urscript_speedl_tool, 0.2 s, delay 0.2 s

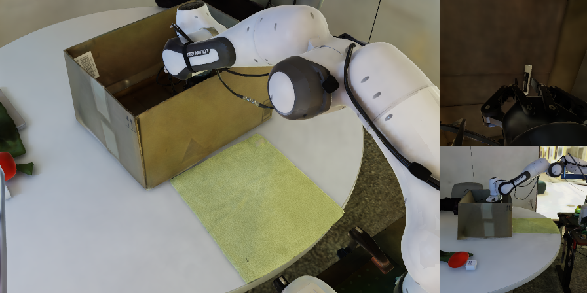R -51 837 970, 6 100 -7, 65 -9 -76, 42. Camera 881, 0 70 71, 100 0 0

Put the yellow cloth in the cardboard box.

speedl(in_tool([0.003, 0.000, -0.001, 0.00, 0.00, 0.00]), a=5)
rq_move(132)
